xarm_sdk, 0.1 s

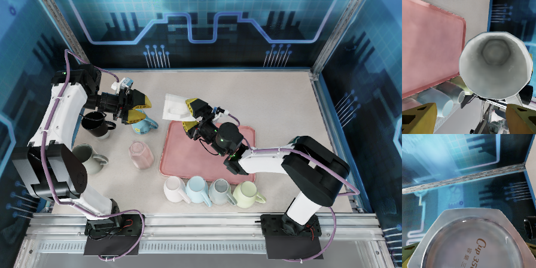R 325 54 245, 72 69 11, -7 23 -97, 76. L 306 183 267, 10 -87 -49, 5 -49 87, 60. Camera -115 0 850, 50 1 -87, 0 -100 -1
right.set_servo_cartesian([324.9, 53.8, 244.6, -83.3, 12.4, -44.7])
right.set_gripper_position(693)
left.set_servo_cartesian([305.9, 183.4, 267.5, 119.3, -0.4, 6.2])
left.set_gripper_position(547)

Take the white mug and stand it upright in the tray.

right.set_servo_cartesian([312.1, 44.4, 283.1, -73.6, 16.5, -42.9])
right.set_gripper_position(483)
left.set_servo_cartesian([302.6, 173.1, 300.1, 114.5, -2.9, 6.8])
left.set_gripper_position(548)
